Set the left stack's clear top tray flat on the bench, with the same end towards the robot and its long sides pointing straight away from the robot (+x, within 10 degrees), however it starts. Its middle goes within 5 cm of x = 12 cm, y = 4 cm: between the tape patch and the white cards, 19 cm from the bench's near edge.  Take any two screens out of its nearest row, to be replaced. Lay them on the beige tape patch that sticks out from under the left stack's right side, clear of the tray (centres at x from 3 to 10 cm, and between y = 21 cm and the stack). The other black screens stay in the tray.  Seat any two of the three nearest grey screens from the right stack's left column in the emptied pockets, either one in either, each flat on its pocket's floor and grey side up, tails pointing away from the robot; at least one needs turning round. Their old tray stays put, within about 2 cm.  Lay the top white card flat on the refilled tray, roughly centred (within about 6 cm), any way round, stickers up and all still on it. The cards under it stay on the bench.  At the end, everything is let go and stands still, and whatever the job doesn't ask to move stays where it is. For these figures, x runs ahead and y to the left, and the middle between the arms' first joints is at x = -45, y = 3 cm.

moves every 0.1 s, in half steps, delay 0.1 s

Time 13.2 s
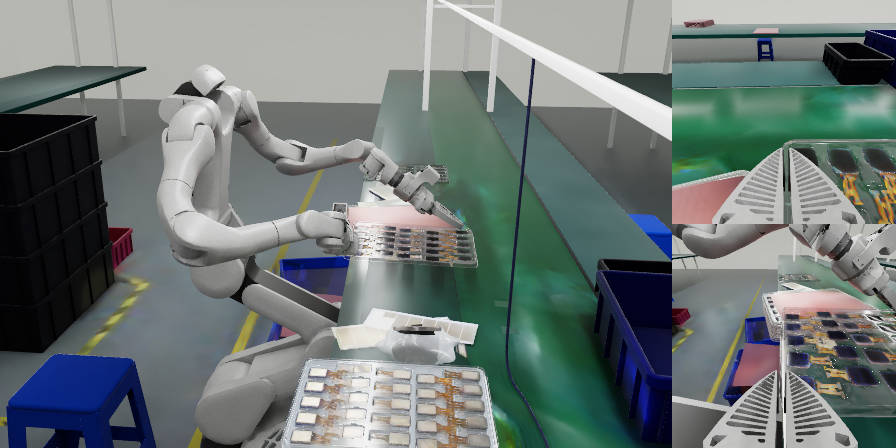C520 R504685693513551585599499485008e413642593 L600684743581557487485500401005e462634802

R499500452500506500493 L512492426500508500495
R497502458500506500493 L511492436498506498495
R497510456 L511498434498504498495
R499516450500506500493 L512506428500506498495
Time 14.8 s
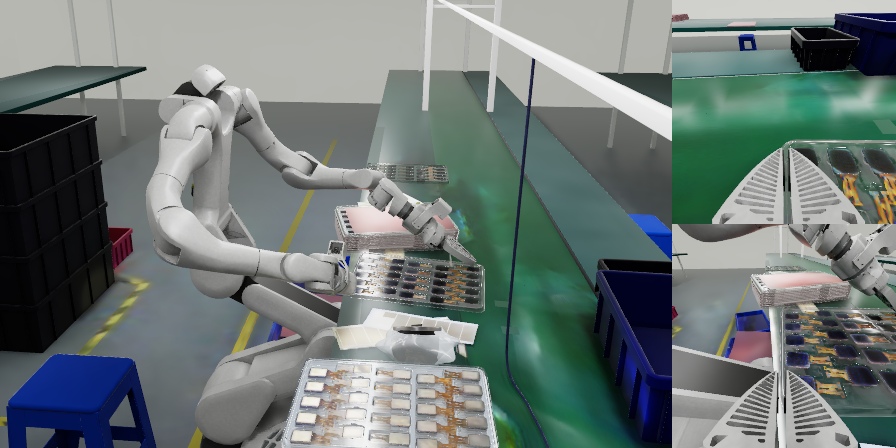C520 R505702668519551584598499478008e406640591 L603701711580557482478500402005e472639782

R502508500 L506500495
R502506502 L506500497
R500506502e505492493 L506500497
R500508500e505490491 L504502498
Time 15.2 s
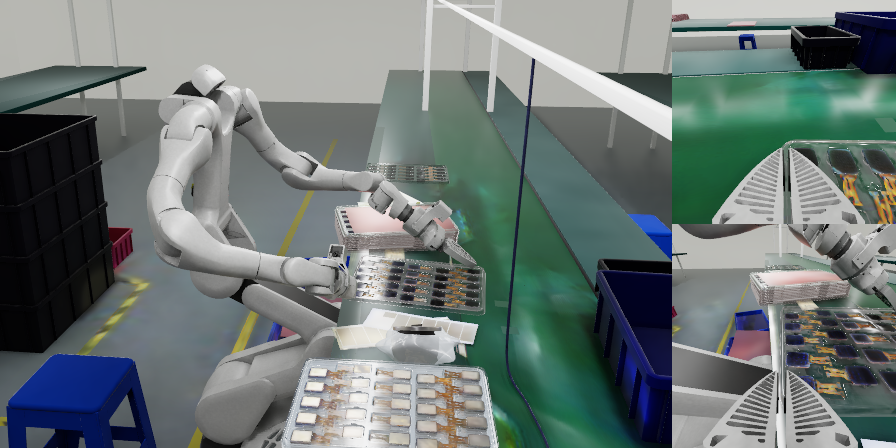C520 R505705668519551584597499478008e406640591 L604702711580557482478500403005e472640781

R502502496 L504502498
R504500500 L504500500
R502502502 L504500502
L504498502
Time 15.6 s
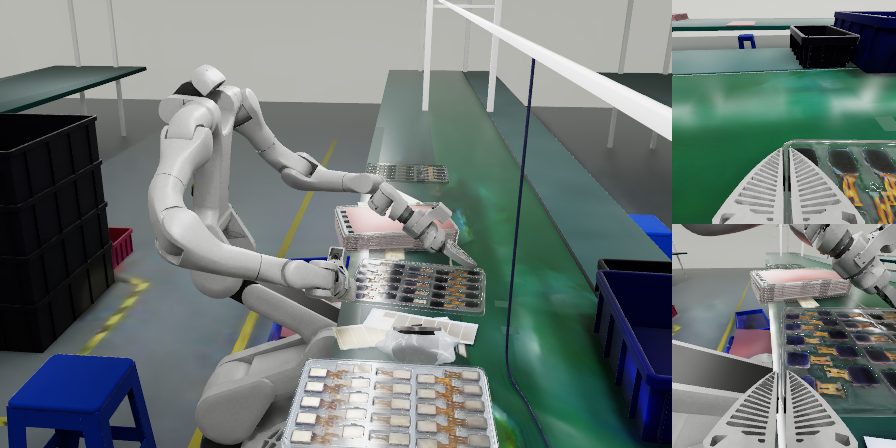C520 R505706668519551584598499478008e407640590 L604703710580557481478499403005e472640781

L504496502
L504496502
L504496502
L504496500
L502496500
hold
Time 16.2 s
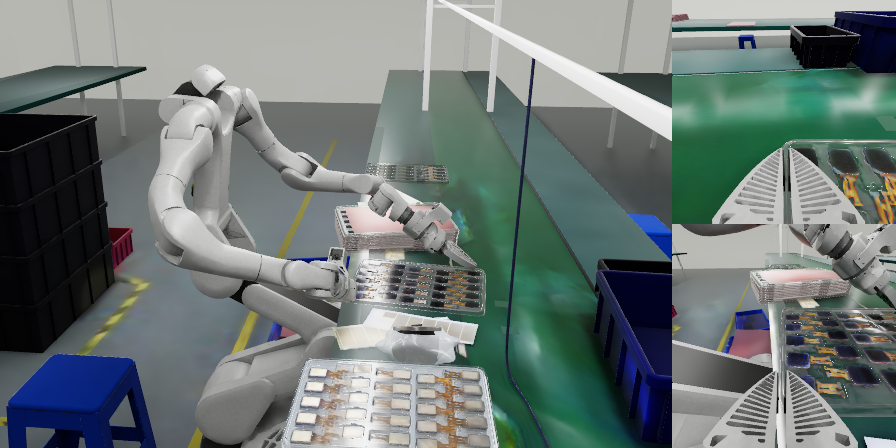C520 R505706668519551584598499478008e407640591 L604704710580556481478500403005e472640781

hold
R500500500500500500516 L502498500500502500518
R500500500500500500516 L500498500500502500518
R500500500500500500514 L500498500500500500515
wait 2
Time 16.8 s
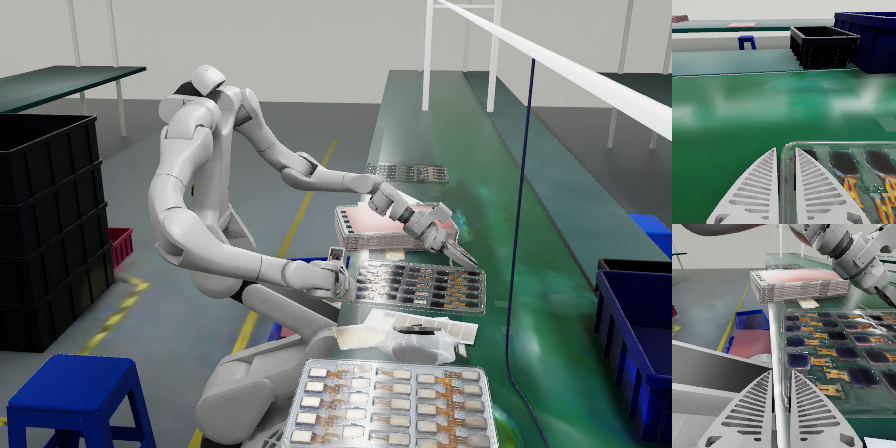C520 R505706668519551584598499478023e407640590 L604703710581556481477500403022e472640781

hold
hold
R500480500500500500517 L500484500500500500517
R500460500500500500517 L500466500500500500517
R508446461487514509509 L476450503507520505509
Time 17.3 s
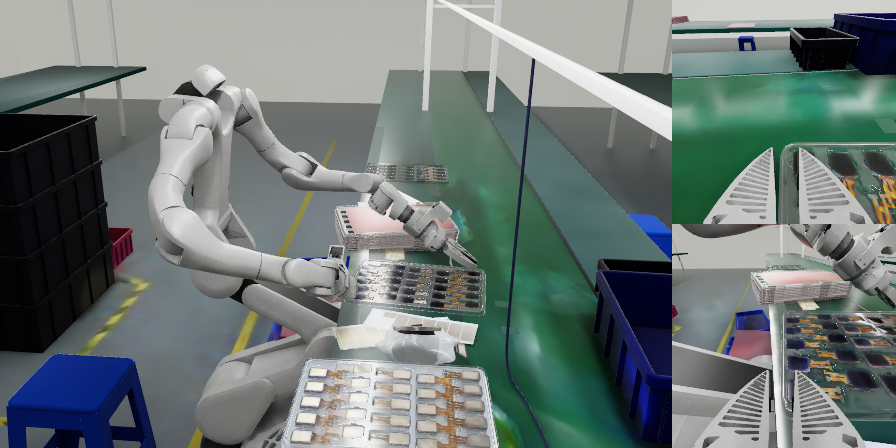C520 R505701668519550584598499478038e406634587 L604700710581556481477500403037e472638784

R512444426476528519500 L452444505513538511500
R505462393465536530500 L438454519520550516500
R500482373458542539500e498398462 L428468522522560518500
R499488363454546541500e520432480 L425472528524562518500
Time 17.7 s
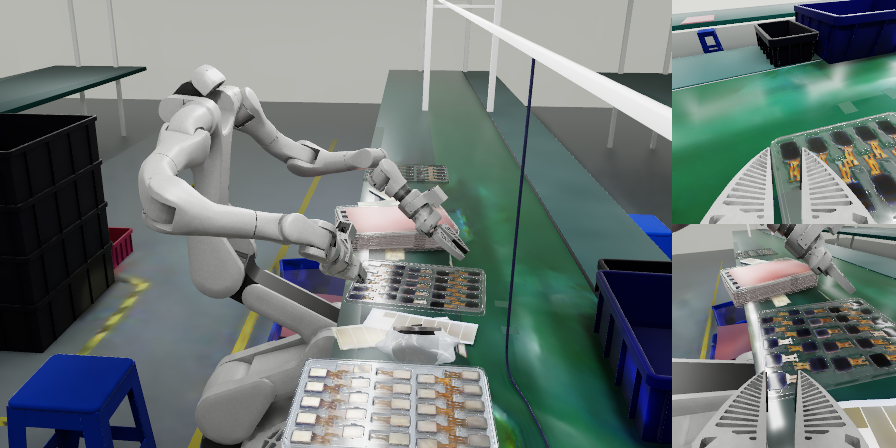C520 R512688648530570565589505454038e406617578 L590693708563567461444504417038e475626794

R500484365456552543500 L432466538526560515500
R507474362456550541500 L437460535524560514500
R534442349453552533500 L441454530522560514500
R545420334455558531500e628424494 L448452520521560510500
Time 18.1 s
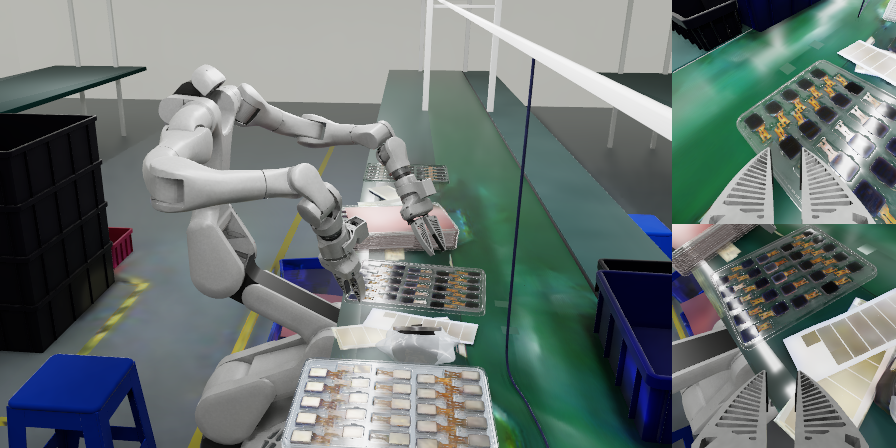C520 R509689625523590537568513428038e414609576 L571691712531582451412505453038e481605802

R541426381464546524500e614400494 L483458510512534503500
R537412337455558533500e625316499 L478462504512536503500
R531414356461550528500e607324501 L474484503510526503500
R520402309452566539500e622282513 L471474493512536503500
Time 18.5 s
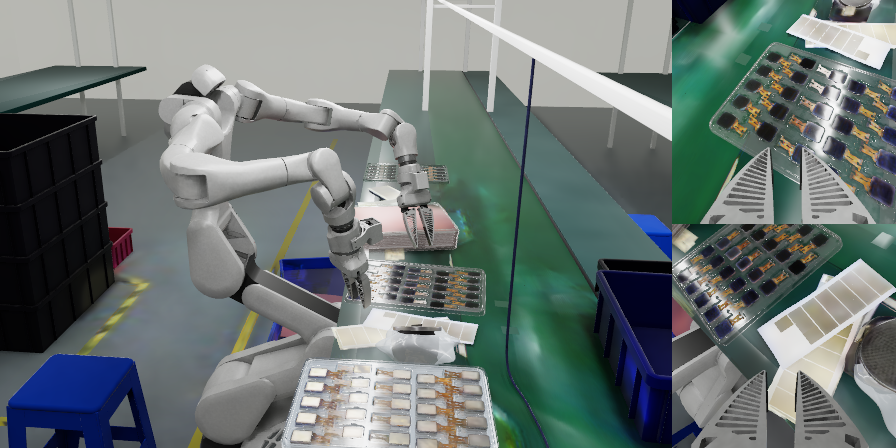C520 R513689620518594529557514419038e427606577 L563686713515587454403505478038e486593799

R510392258445582552500e643238535 L447484492519554506500
R494384203442600563500e653222554 L444478480521564506500
R484372142437616569500e668214581 L447478476523566504500
R508372089436618557500e654254584 L448482469522568500500e536444426
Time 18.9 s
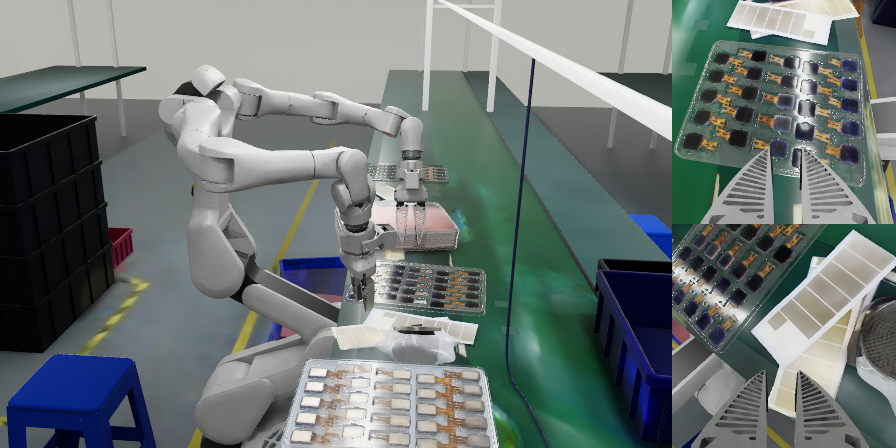C520 R512691620504596527542523412038e440596579 L550685712493594467402499520038e490586792

R517368094434608543500e627276577 L473486477512540499500e521450451
R530362105435598531500e600302572 L502478484502512496500
R562364071435600517500e601366576 L484490484510528499500
R573366114440586504500e581406566 L476498486510528501500
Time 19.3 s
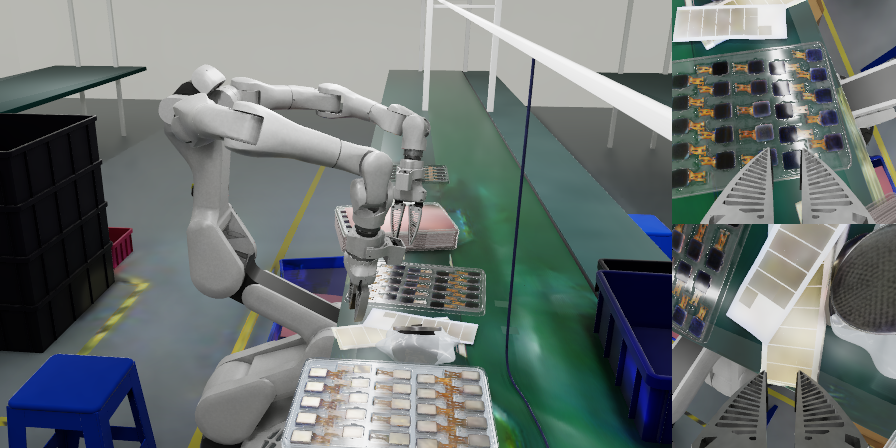C520 R508690598488598517514519403038e451580584 L545685709486596477410497543038e495578782

R612394176454560481500e557470544 L473490475512540497500
R620448266472532465500e532524521 L461498474520556496500e512434410
R583516374487508471500 L453488457522568496500e507426381
R535560448497502486500 L462478450521568494500
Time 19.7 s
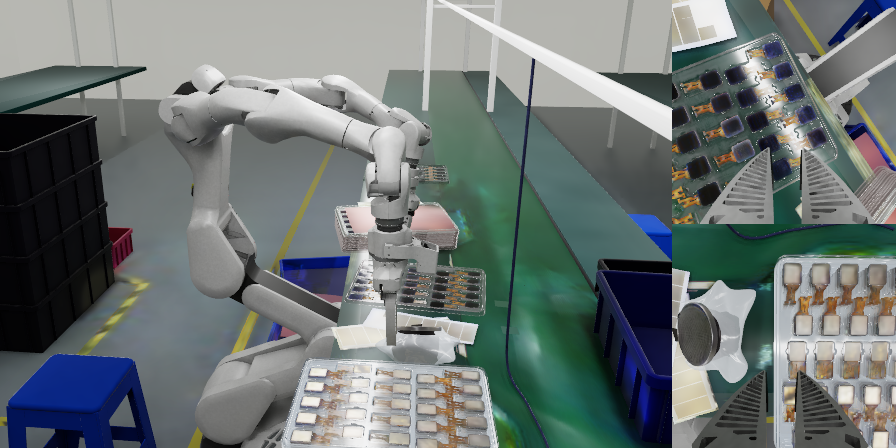C520 R528679551507600497488498401038e459576589 L536686706481598496430490571038e496571767

R510560483 L457486452519568494500
R500552496 L449494455520568496500
R498530502 L448506461509570493500e480462428
R498512502 L448514461497572492500e482460466
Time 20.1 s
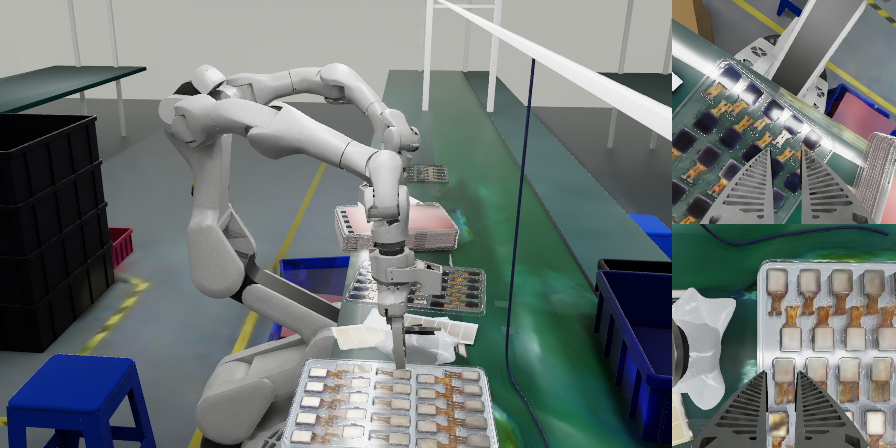C520 R529688549509600497488498401038e459582589 L526687698488598515470482594038e495562751

L446524466483568492500
L444532470473564493500
L460546486479542496500
L475556495488524499500
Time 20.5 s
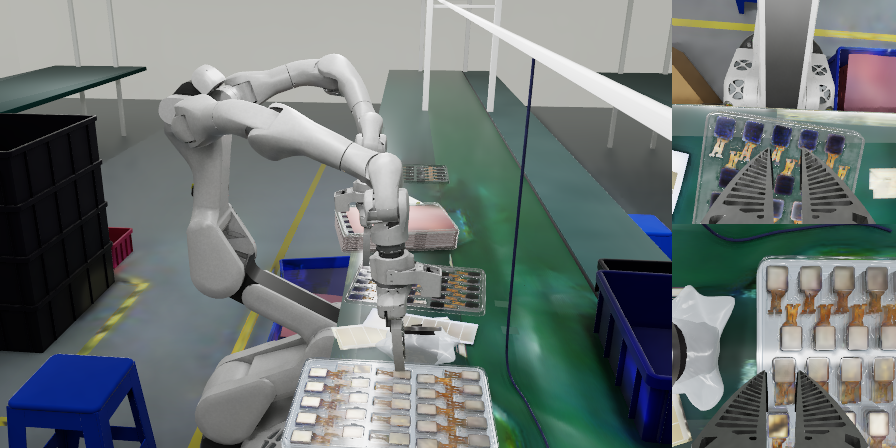C520 R529688549509600497488498401038e459583589 L517693692499600504512497599038e494558751

L486554500494510501500
L488546503
L496526500
L500510500
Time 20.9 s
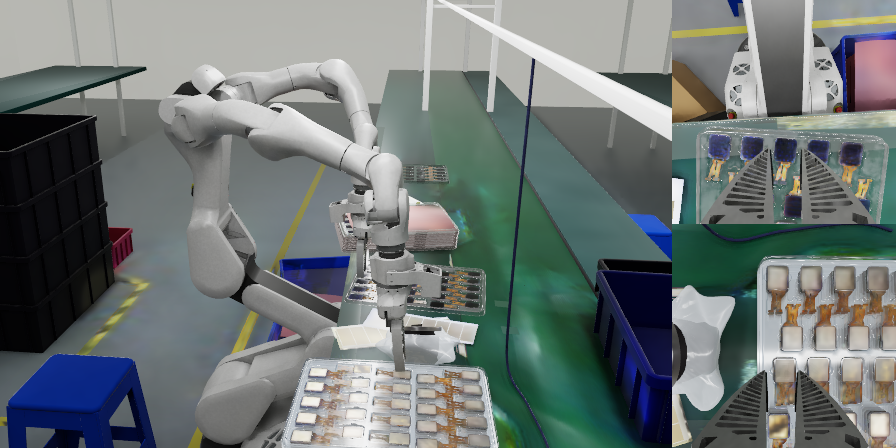C520 R529689549509600497488498401038e459583589 L515701692499600501516499599038e495562753

L502504500
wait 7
R502506496 L502504500500504500500
R503508494 L504506500500508500500
R503510494 L500508498500510502500
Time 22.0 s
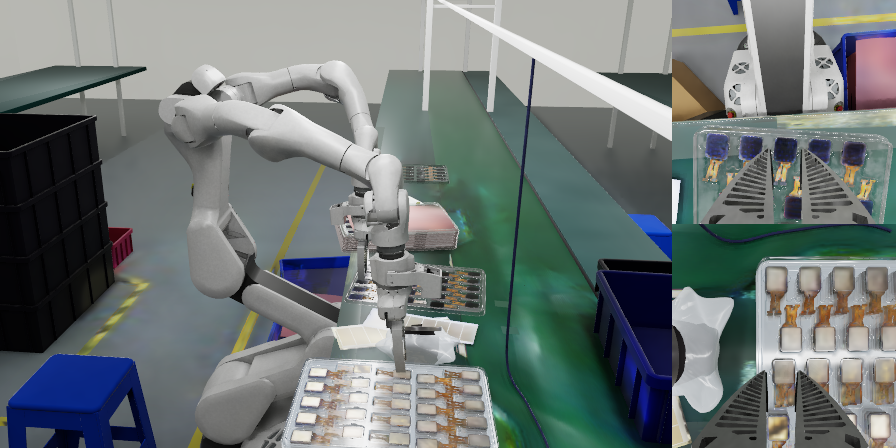C520 R530689549510600498487499401038e460584590 L516703692499600501518499598038e496563752

R501510492 L498508498500510502500
R497510494 L498510500
R496512496 L496510500
R496508498 L496506500
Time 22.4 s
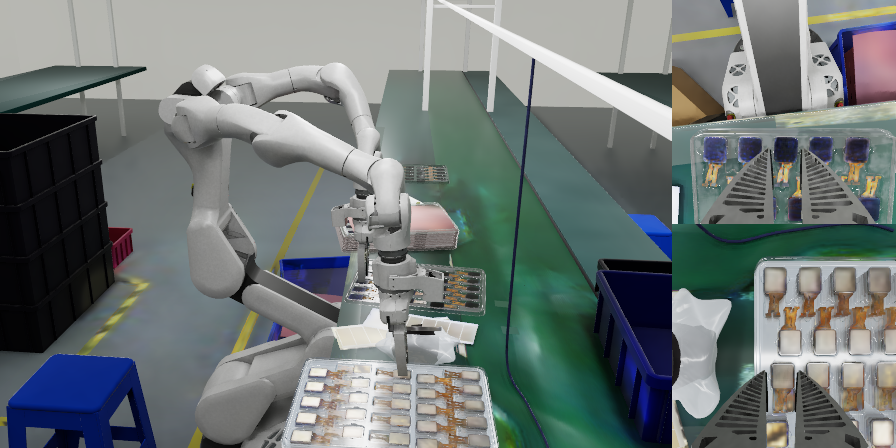C520 R531691548509600498488499401038e461587591 L516705692499600501522499598038e496564751

R498504498 L496502500
hold
hold
hold
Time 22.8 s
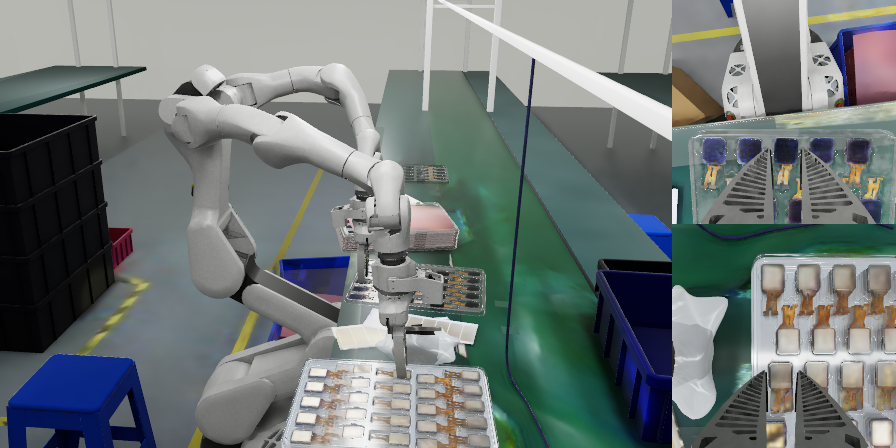C520 R530691548509600497488498401038e461587591 L516705692499600501522499597038e496565751

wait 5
R498504498 L500504500
R498506498 L498508500
R498508498 L498508500
R498506498 L500506500
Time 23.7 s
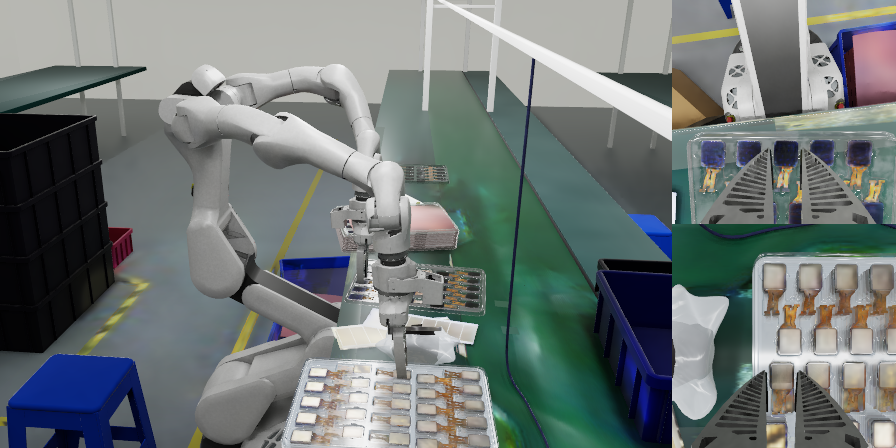C520 R530692548509600497488498401038e461588591 L515706692498600501523499597038e496565750

R500504500 L502504500
R502504500 L504504500
R502504500 L504504500
R502504502
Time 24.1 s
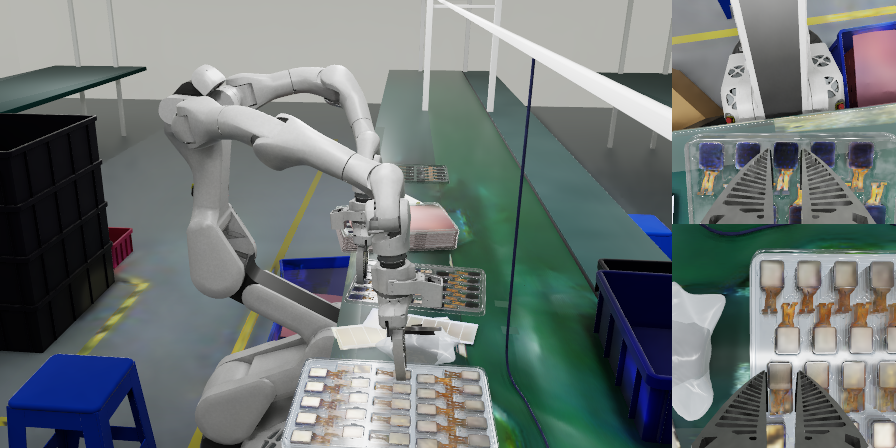C520 R530693547509600497488498401038e461588591 L516707692498600501523499597038e496566750

R502504504 L502502498
R502504504 L502504498
R500502502502498500496 L502504500500498498496
R500502502
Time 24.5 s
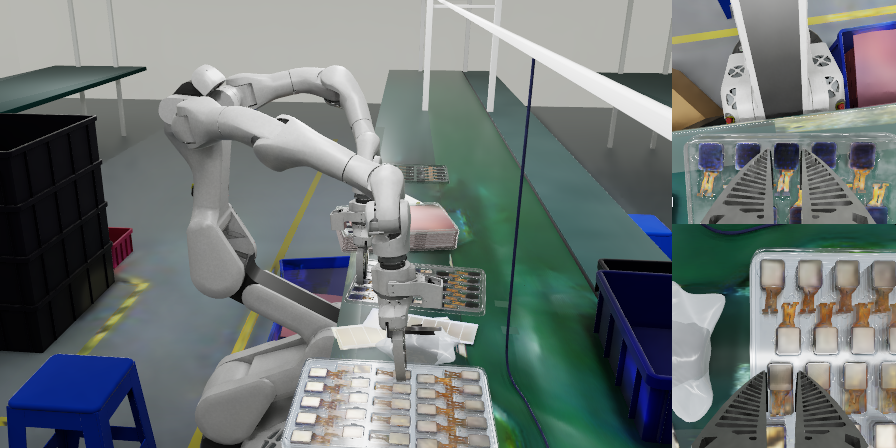C520 R531694548509600498488499401037e461589591 L516707692499600501523499597038e496566750

R500504496
R498504496 L500502500
R498502498500500500494 L500502500500500500492
R498502498500500500494 L500502500500500500492
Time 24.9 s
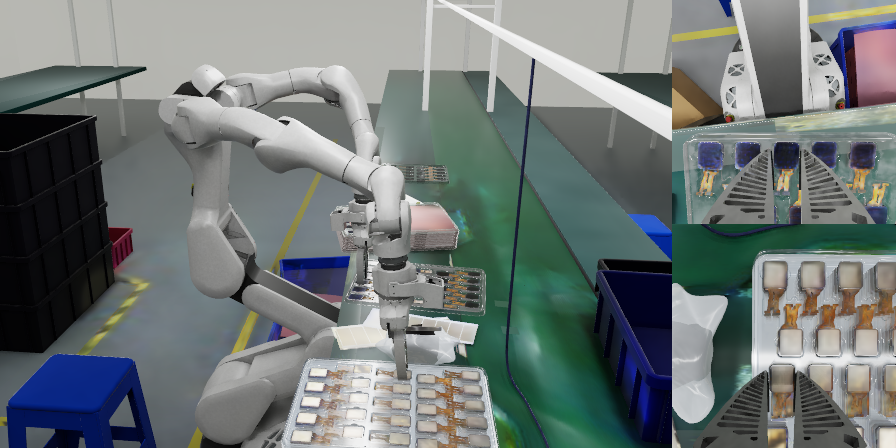C520 R531694548509600498489499401031e462590592 L516707692499600501522499597032e496566750

L500498500
L502496500
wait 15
R494498501 L500496502
R492494501 L500492502
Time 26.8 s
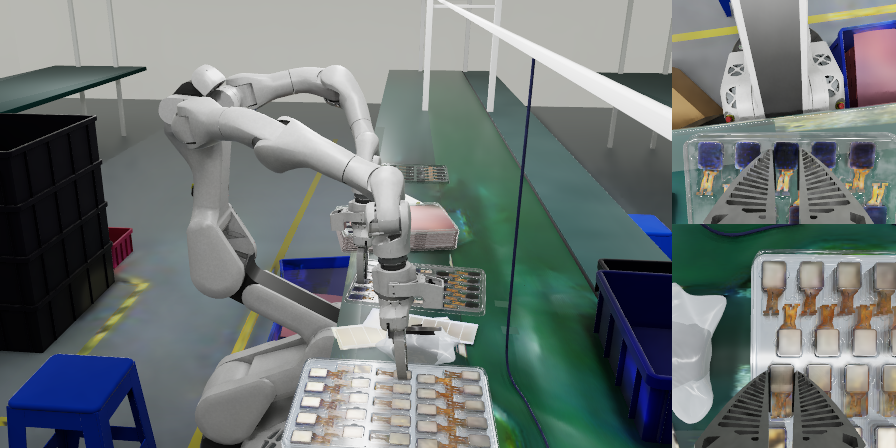C520 R531694548510600498489499401031e461589591 L516707692499600501522499597031e496565750

R494486503 L498486500
R496480502 L498482500
R496468502 L498468500
R496456502500498500500 L498456500
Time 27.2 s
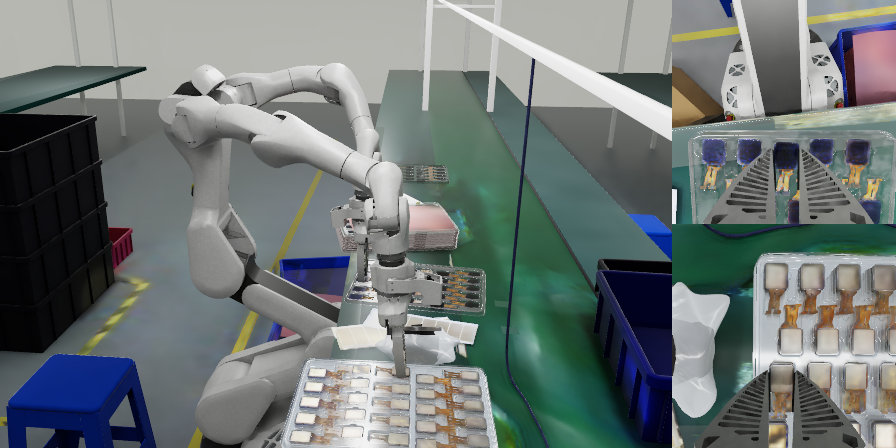C520 R530691549509600498489499401031e458584589 L516703692499600501522499598031e496563752

R478452539500472500500 L519462524500472500500
R458452575500448500500 L538474550500444500500
R453450608504432498500e392420447 L554488569502432498500
R456450617504426496500e395450457 L554496571502430498500
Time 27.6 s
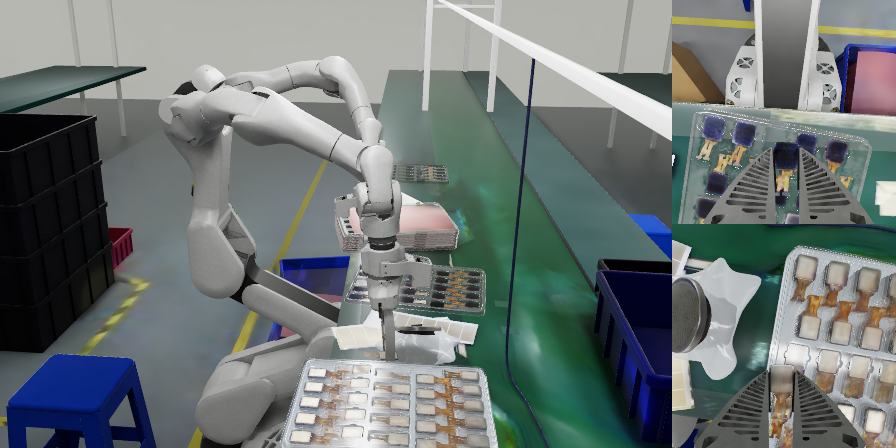C520 R521684558507600498519497402031e448572583 L521697699498600501491499600031e495560759

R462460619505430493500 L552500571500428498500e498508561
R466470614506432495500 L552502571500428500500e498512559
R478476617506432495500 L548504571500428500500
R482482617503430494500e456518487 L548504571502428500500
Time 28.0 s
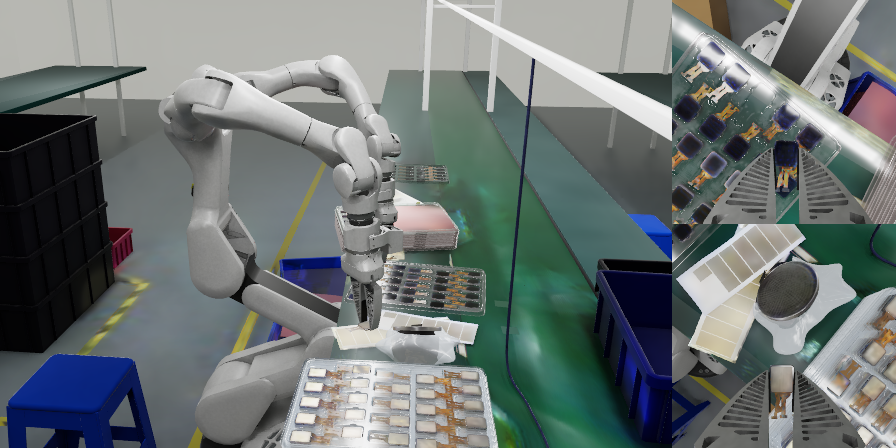C520 R513679580508600504564498423031e433566578 L532697712498600500444499583027e494560770

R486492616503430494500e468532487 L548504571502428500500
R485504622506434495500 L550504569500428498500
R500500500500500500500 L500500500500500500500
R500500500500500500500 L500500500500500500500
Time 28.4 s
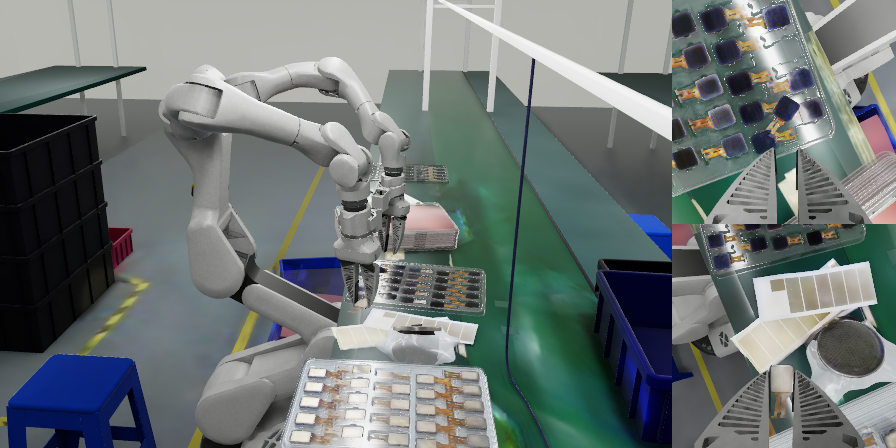C520 R512678596509599509586497449031e428568576 L539697721499600499419499559027e494562775

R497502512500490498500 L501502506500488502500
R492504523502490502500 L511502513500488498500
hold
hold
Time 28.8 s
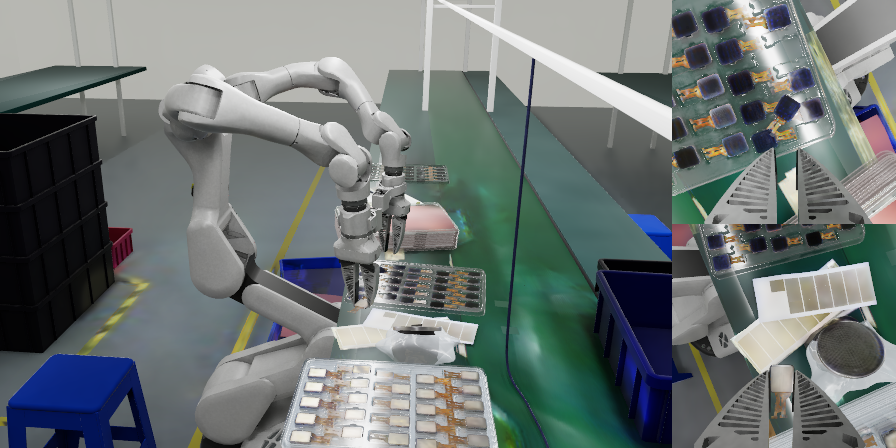C520 R513678597509599508588496452031e428568576 L539697722498600499417499555027e494562775

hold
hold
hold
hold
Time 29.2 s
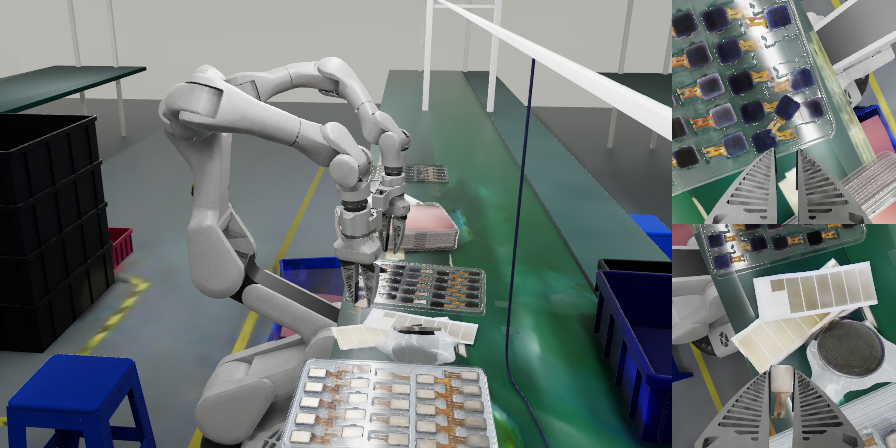C520 R512678597509599509588496452031e429568577 L539697722498600499417499555027e494562775

hold
hold
L493500493500510500519
L488500483500520500519
L476502466502540500510
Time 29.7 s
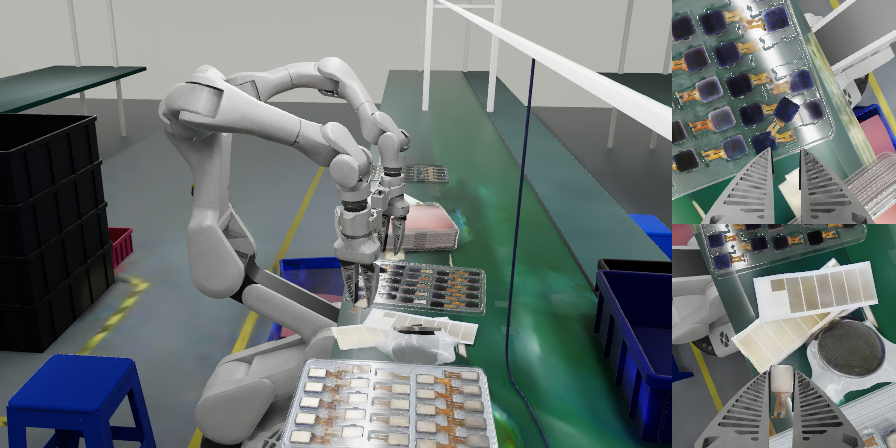C520 R512678597509599509588496452031e429568577 L538697720499600498420500560044e494562774

L465502455502556500500
L460502450502560502500
L461504454502558502500
L477516472502536500500
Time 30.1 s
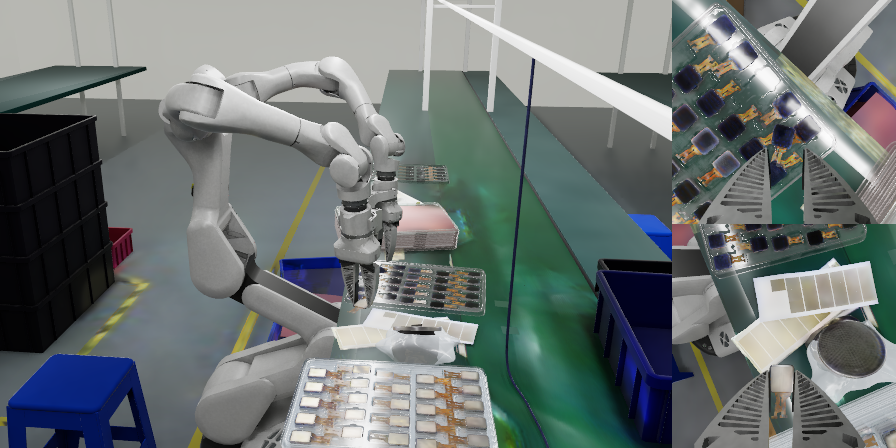C520 R512678597509599509588496452031e429568577 L531698711498600499449500586044e495561770

L489526491502516500500
L496520500
L498510502
L500504502
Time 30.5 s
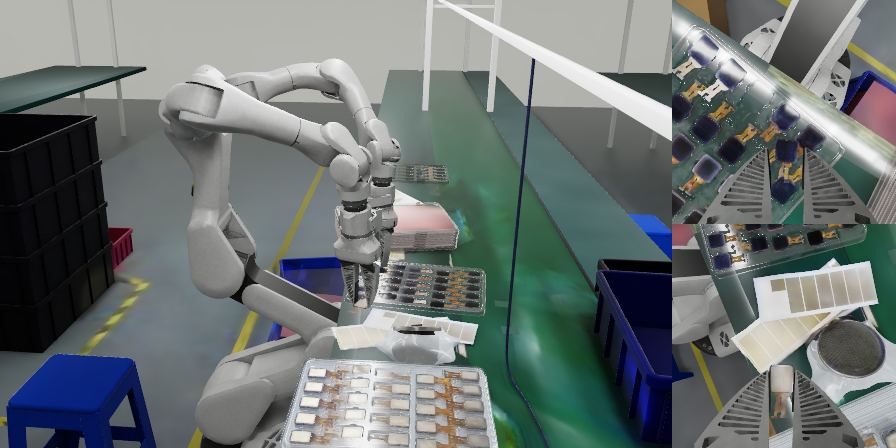C520 R512678597509599509588496452031e429568577 L529701709498600500455499589044e496563766

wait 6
L504506502503504510500
L506510503506506519500
L498512498506506521495
L494514497504508520495
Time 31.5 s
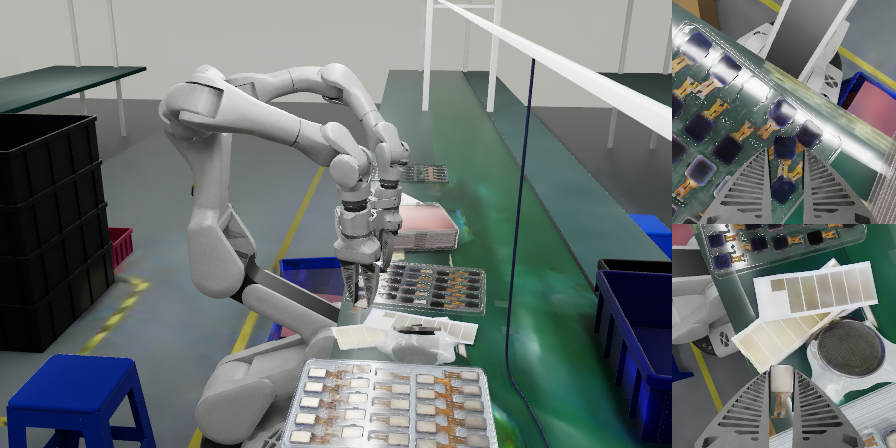C520 R512678597509599509588496452031e429568577 L531702711489599504458492591043e497567762

L492514497501506512500
L494512497e499500468
L496508496e497490470
L505496491
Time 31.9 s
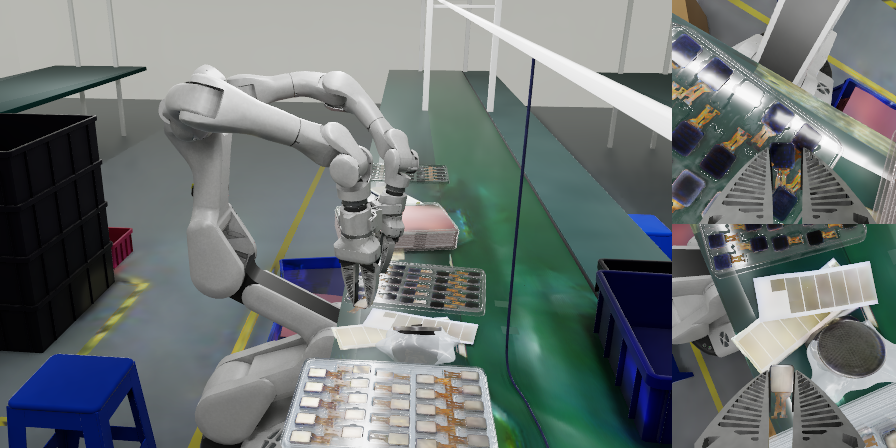C520 R512678597509599509588496452031e429568577 L529705711484599505461489592040e498571757

L500500500
L500500500
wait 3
L502500500500498496500
L504502498499496490500
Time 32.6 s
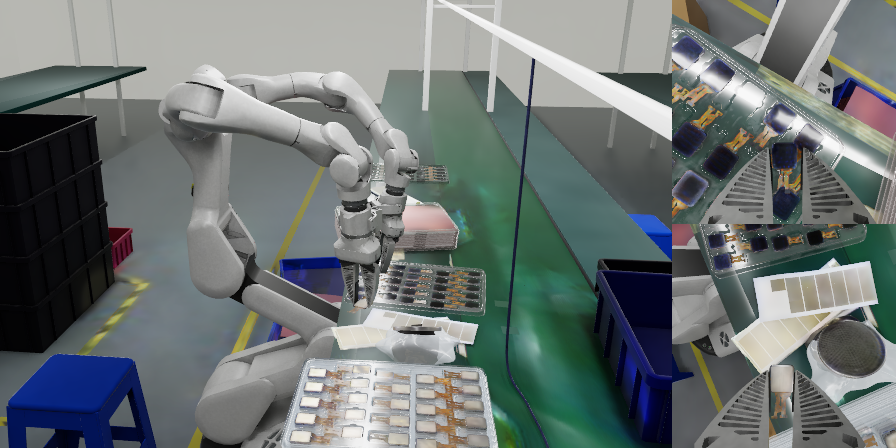C520 R512678597509599509588496452031e429568577 L529706710485599505461489592040e498571758

L504500500499498492495
L502498502500500496495
L502498502500500498491e497488490
L502500500500498500493e497488488
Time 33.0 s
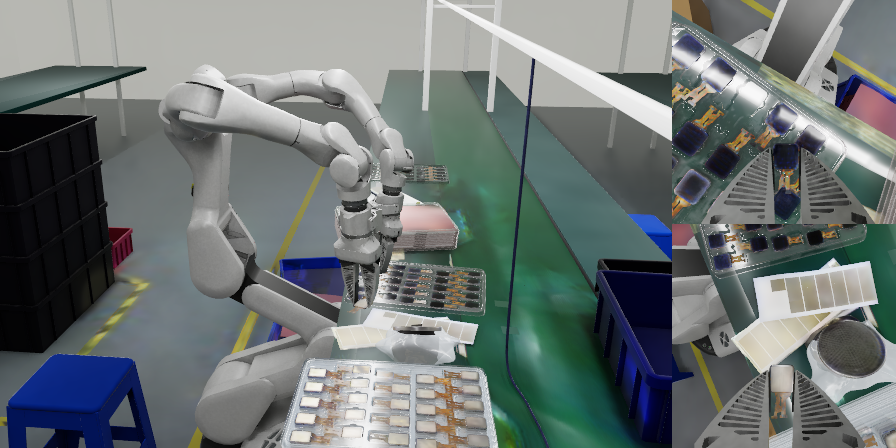C520 R512678597509599509588496452031e429568577 L530706711488599505460491591032e497569759

L501496494
L500498496
hold
L498500500500500500507
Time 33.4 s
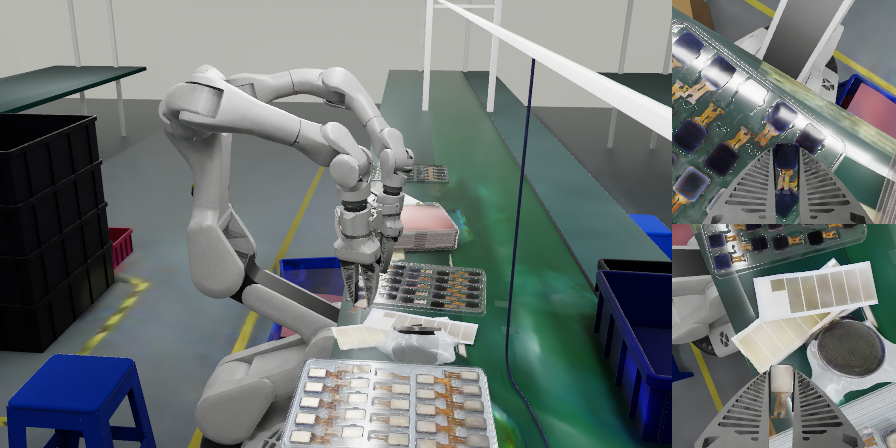C520 R512678597509599509588496452031e429568577 L530706710488599504460491591031e497568758

hold
hold
hold
hold
R500502518500490498500 L500496500
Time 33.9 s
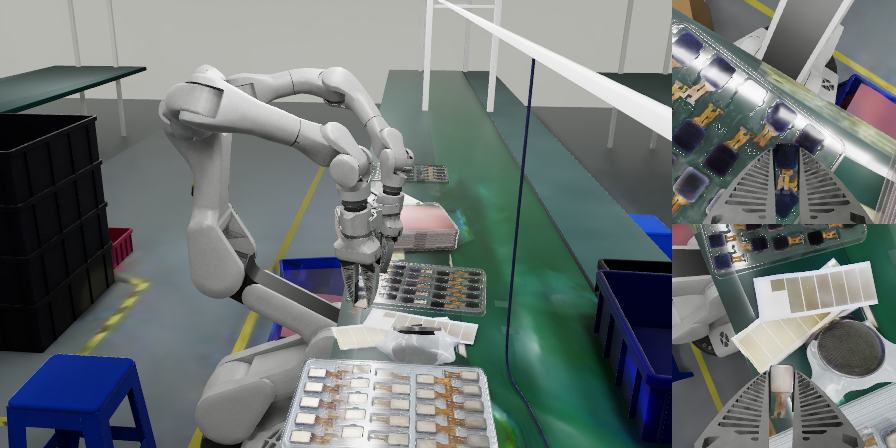C520 R512678597509599509588496452031e429568577 L530706710488599504460491591031e497568758

R500506534500478498500 L500492500
R500512572502458496500 L500486500
R501520600502442496500e520518502 L500480500
R498522617502434496500e533522505 L500470502
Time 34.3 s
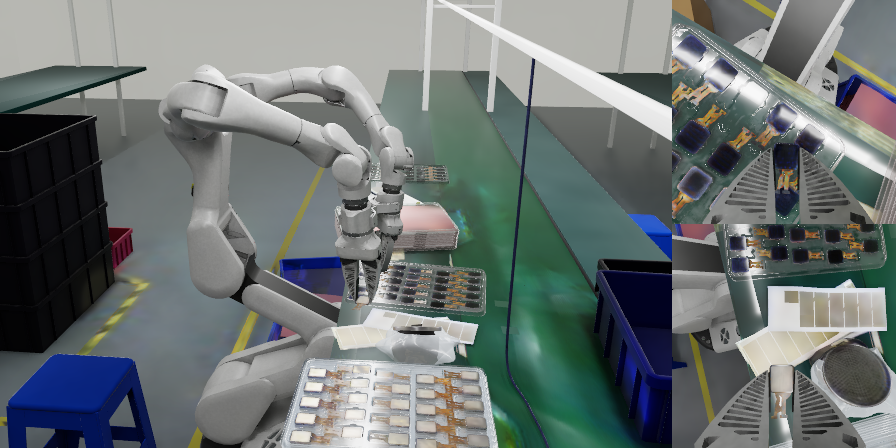C520 R515679609511599511597492478031e432568577 L530704710488599504460491591031e497566758

R487534618504432498500 L502460502e492466497
R489532618504432498500 L516466522502476496500e489462511
R495526617502432498500 L535472541503454492500
R495526617500430496500 L544486556503440490500
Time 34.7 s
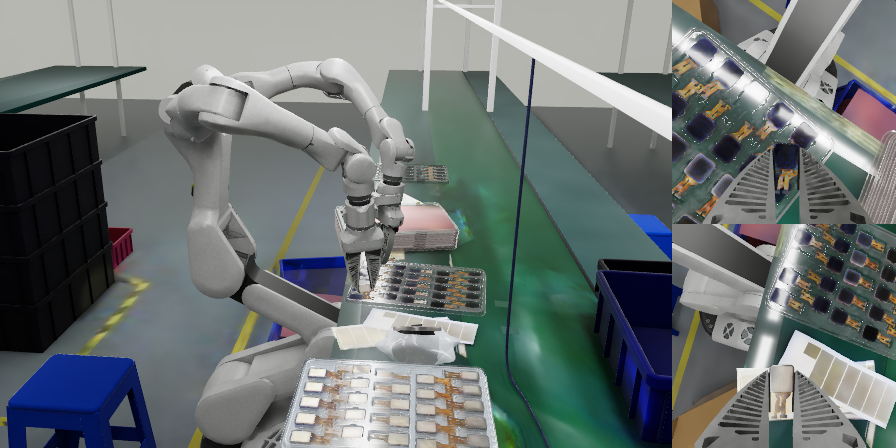C520 R516683633507598517596489526031e441569581 L532697713489599504446491584031e495561760

R494528615500430496500e574514534 L547496559503436490500
R494528615502432496500e575522540 L545502564505434491500
R488536612502434498500 L543504564505434491500
R492532615502432498500 L543504564505434489500
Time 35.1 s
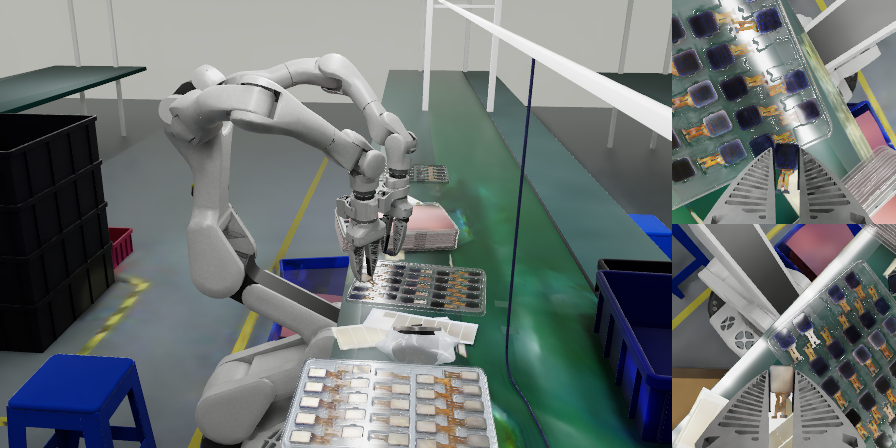C520 R517688657503598520571484568031e457571589 L541698724494600502414494551031e495559766

R495528617502430498500 L541504562505436489500
R494532613500432496500e578540574 L534520551505446493500
R494534613500436496500e571550581 L525540544504456496500
R489548588500458500500 L511546525502478498500e511542509
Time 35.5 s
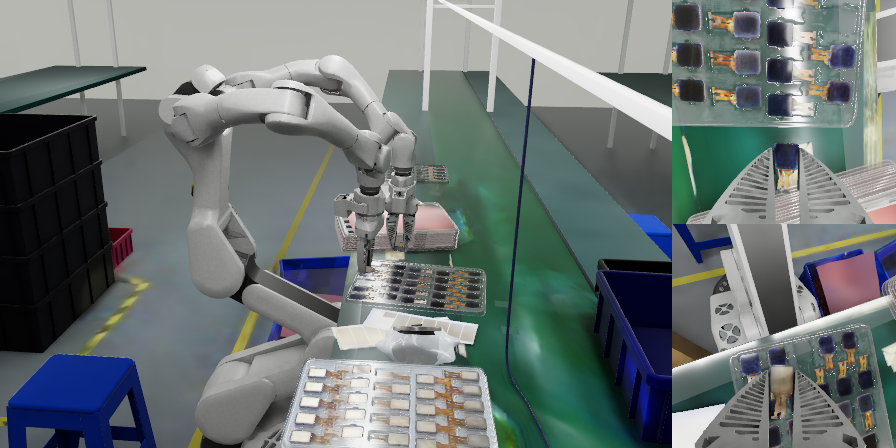C520 R519691678499598520536481592031e470575601 L548700733499600503402499517031e495561769

R491556563500476502500 L499544510502494500500e509538507
R496550541500490502500 L497532506
R497542530 L499518506
R498522516 L504506504
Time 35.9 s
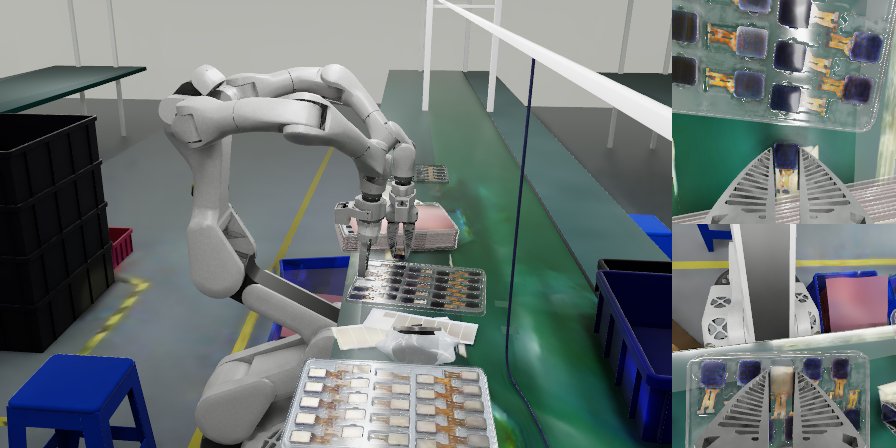C520 R518701691495598520521482596031e478583612 L548707735499600504401499511031e496567769

R501508506 L504504502
L504502502500500500514
L502500502500500500509
hold
